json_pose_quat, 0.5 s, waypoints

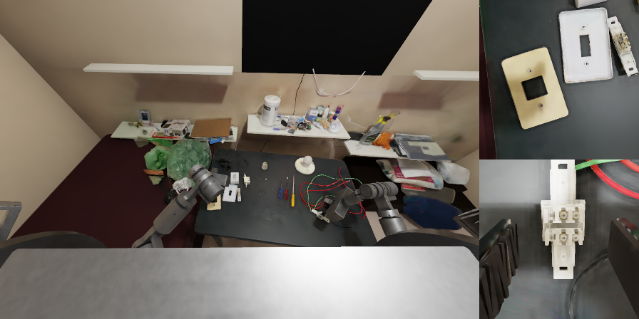R 378 -470 82, 10 11 -99, 76 -66 0, 43. L 483 119 229, 40 -9 -91, -22 -97 0, 96. Base. Camera 62 1 953, 61 0 -79, 0 -100 0
{"right": {"position": [0.378, -0.470, 0.082], "rotation": [0.031, -0.907, -0.414, -0.067], "gripper": 0.043}, "left": {"position": [0.483, 0.119, 0.229], "rotation": [0.024, 0.972, -0.110, 0.209], "gripper": 0.096}, "base": [0.000, 0.000, 0.000]}

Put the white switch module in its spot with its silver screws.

{"right": {"position": [0.378, -0.473, 0.028], "rotation": [0.000, -0.910, -0.414, -0.003]}, "base": [0.000, 0.000, 0.001]}
